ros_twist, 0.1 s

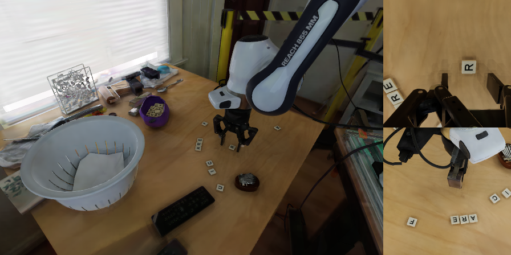R 475 -61 22, 1 3 -100, -96 27 -1, 54. Camera 478 464 516, 19 -75 -64, -97 -26 2

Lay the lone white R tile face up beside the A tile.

twist: {linear: {x: 0.000, y: -0.005, z: 0.001}, angular: {x: 0.04, y: 0.02, z: -0.01}}
gripper: {position: 0.054}
